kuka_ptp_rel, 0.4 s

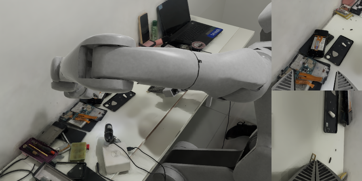R joints -80 -52 -44 -133 -57 -57 25, 494 -200 11, 83 1 -56, 56 0 83, 0. L joints -61 52 157 -102 -88 10 -24, 584 152 178, 34 -54 -77, -85 -52 -1, 79. Camera -79 780 926, 43 -64 -63, -83 -55 -1

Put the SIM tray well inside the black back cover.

R: PTP_REL {A1 -5.82, A2 -2.52, A3 0.59, A4 -3.92, A5 -0.57, A6 -1.85, A7 -3.17}
L: GRIP(80.4)
